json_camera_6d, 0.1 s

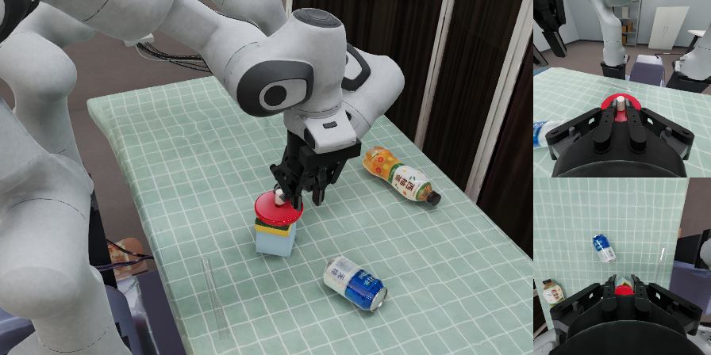R 70 35 1026, 0 78 63, -92 24 -30, 30. L 37 24 1174, -67 74 -9, -62 -49 61, 14. Camera 901, 0 -77 -63
{"right": {"position": [0.070, 0.035, 1.026], "rotation": [0.382, 0.582, -0.718, -0.924, 0.240, -0.297], "gripper": 0.030}, "left": {"position": [0.037, 0.024, 1.174], "rotation": [-0.406, -0.467, -0.785, -0.619, -0.491, 0.613], "gripper": 0.014}}

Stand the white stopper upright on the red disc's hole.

{"right": {"position": [0.070, 0.035, 1.026], "rotation": [0.382, 0.581, -0.719, -0.924, 0.240, -0.297], "gripper": 0.030}, "left": {"position": [0.038, 0.023, 1.175], "rotation": [-0.413, -0.459, -0.787, -0.617, -0.494, 0.612], "gripper": 0.044}}
